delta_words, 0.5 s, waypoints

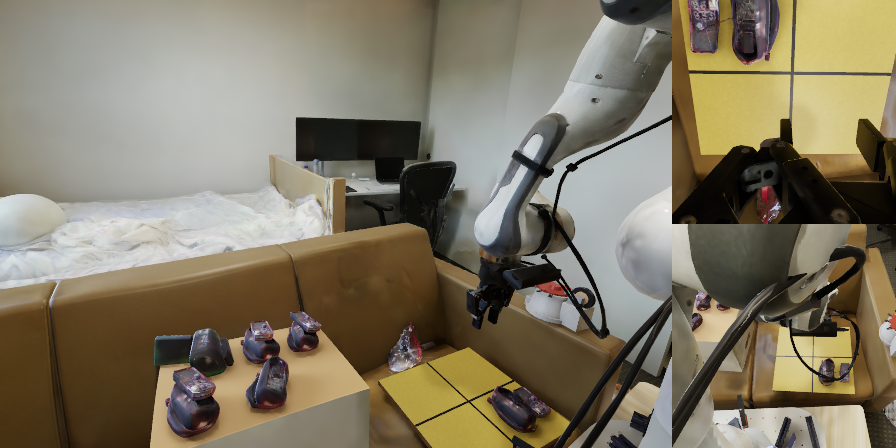R 363 449 700, -5 100 3, -90 -4 -44, 49. Camera 776, 0 28 96, 100 0 0

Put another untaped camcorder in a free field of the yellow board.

R left 183 up 88 near 86 tipnear 3 ccw 4 tipright 1 close 1
